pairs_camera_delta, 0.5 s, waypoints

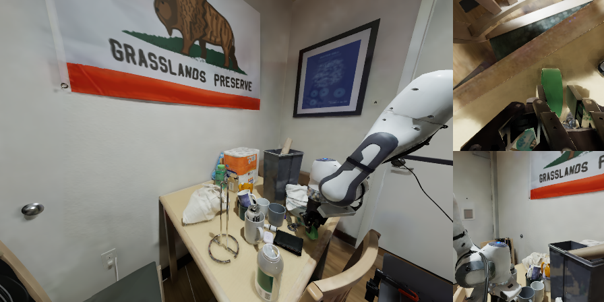R 402 372 616, -2 98 21, -99 0 -13, 30. Camera 533, 1 -98 -21

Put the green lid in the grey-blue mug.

position x=-1 y=-37 z=-2 rotation rx=+0.0 ry=-0.1 rz=-0.4 grip=-25
